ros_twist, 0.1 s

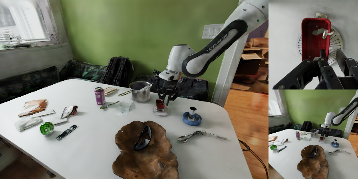R 648 41 58, 10 12 -99, -73 -67 -15, 26. Camera 292 581 459, 70 -57 -43, -65 -76 -4

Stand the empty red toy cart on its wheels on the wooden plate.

twist: {linear: {x: 0.000, y: -0.004, z: -0.003}, angular: {x: 0.02, y: 0.01, z: -0.03}}
gripper: {position: 0.000}
